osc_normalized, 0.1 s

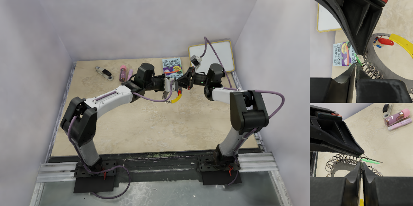R 381 -112 207, 28 96 -2, 89 -27 -36, 2. L 378 -76 210, 37 -84 -39, -77 -4 -64, 2. Camera -149 13 879, 52 -2 -86, -4 -100 -1

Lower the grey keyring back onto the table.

[0.000, 0.000, 0.000, 0.000, 0.000, 0.000, 1.00, 0.001, 0.002, -0.001, -0.033, -0.003, -0.025, 1.00]
